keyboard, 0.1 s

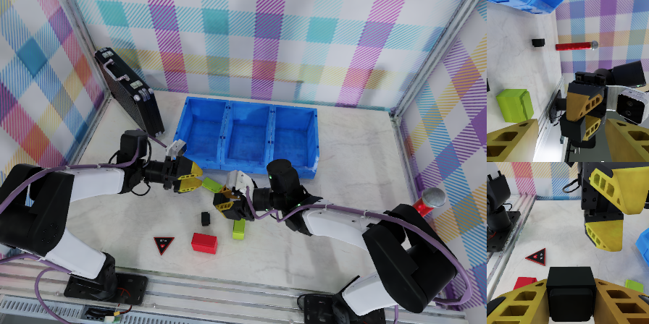R -42 681 344, -94 31 11, 11 0 99, 31. L -106 672 408, 99 14 -7, 14 -99 -7, 56. Camera 833, 2 82 57, 100 -2 0

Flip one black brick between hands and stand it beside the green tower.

R> d7 f3 s5 l4 x7 L> d4 f3 w2 i1 j5
